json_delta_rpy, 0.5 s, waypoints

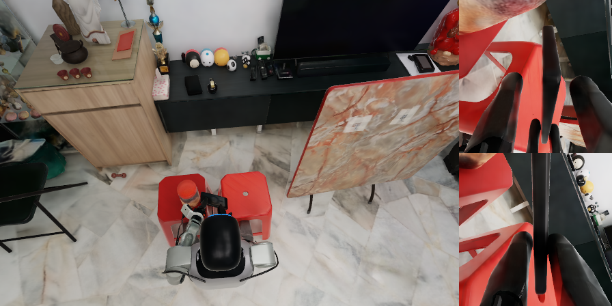R 289 5 106, 94 25 -24, 33 -42 85, 10. L 306 90 139, 85 -22 -47, 35 -44 83, 38. Camera -129 -22 1289, 54 -3 -84, -5 -100 0

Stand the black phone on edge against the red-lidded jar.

{"right": {"position": {"x": 0.1, "y": 0.5, "z": 0.3}, "rotation": {"roll": -0.3, "pitch": -0.5, "yaw": 0.1}, "grip": 0.00}, "left": {"position": {"x": 7.4, "y": -3.1, "z": -2.4}, "rotation": {"roll": 0.3, "pitch": -0.8, "yaw": 0.3}, "grip": 0.44}}
